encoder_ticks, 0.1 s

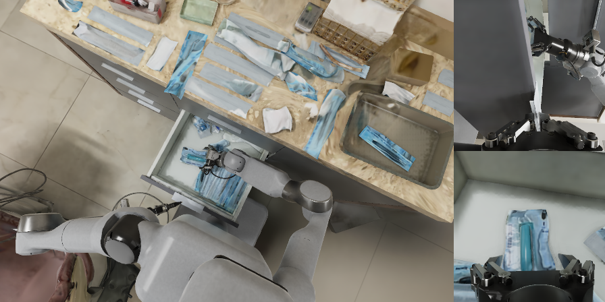R joints -4 84 -85 73 43 -21 -17, 283 221 358, -13 54 -83, 97 22 0, 87. L joints 111 -37 7 -81 -104 -6 69, 56 200 458, 70 -70 -17, 12 -12 99, 7. Camera 202 57 1676, 13 5 -99, 45 -89 1
1998,3008,1083,2876,2537,1813,1855,87,3316,1623,2122,1128,863,1976,2829,7

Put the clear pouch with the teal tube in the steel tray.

1966,3000,1110,2867,2506,1810,1852,88,3316,1623,2122,1128,863,1976,2829,0
